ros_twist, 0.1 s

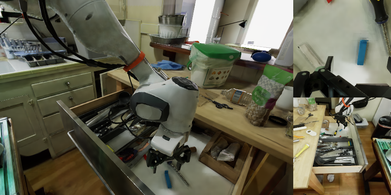R 485 -437 -137, -1 1 -100, 85 -53 -2, 87. Camera 186 -619 335, 62 63 -47, 74 -67 6

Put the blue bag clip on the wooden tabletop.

twist: {linear: {x: 0.003, y: 0.003, z: 0.002}, angular: {x: -0.01, y: 0.00, z: 0.04}}
gripper: {position: 0.088}
